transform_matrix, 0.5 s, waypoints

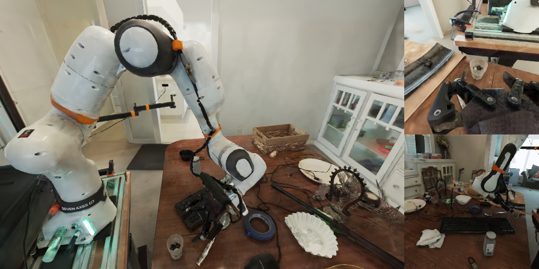R 298 -154 77, -84 -14 -52, -16 99 0, 88. Camera 238 -499 609, 28 85 -45, 95 -32 -1
matrix: -0.513 -0.163 -0.843 0.298 -0.082 0.987 -0.141 -0.154 0.854 -0.003 -0.520 0.077; gripper: 0.088

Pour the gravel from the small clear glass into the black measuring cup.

matrix: -0.475 -0.174 -0.863 0.297 -0.084 0.985 -0.152 -0.165 0.876 0.001 -0.483 0.073
